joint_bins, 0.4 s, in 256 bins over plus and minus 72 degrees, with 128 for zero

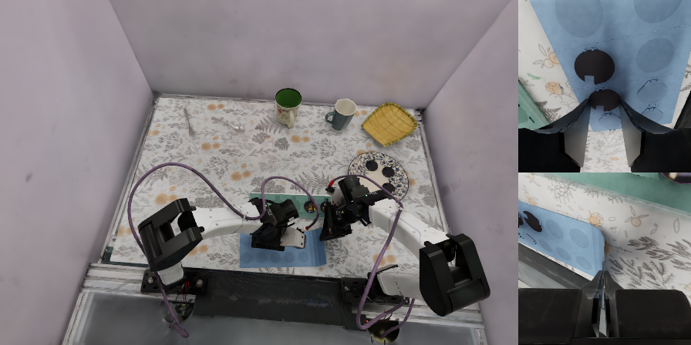R joints 21 79 38 -39 -27 20, 154 -153 42, -1 46 -89, 6 -88 -46, 1. L joints -62 100 59 -40 6 34, 141 42 16, -3 -17 -98, -99 11 1, 35. Camera -100 44 937, 47 2 -88, 4 -100 0

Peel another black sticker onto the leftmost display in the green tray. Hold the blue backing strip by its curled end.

128 128 128 128 128 128 0 137 108 115 136 142 134 69
